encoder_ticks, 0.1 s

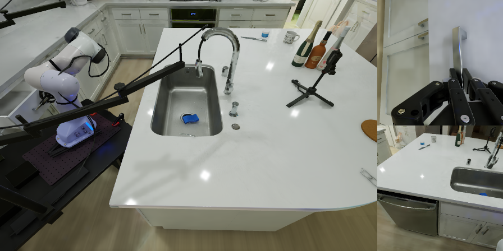R joints 15 76 52 -121 6 160 -6, -14 568 -152, -79 33 -52, -30 53 79, 14. Camera -209 -915 705, 55 37 -75, 56 -83 0
2221,2915,2636,674,2114,3865,1984,14

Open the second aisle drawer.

2125,2842,2613,573,2098,3857,1956,0
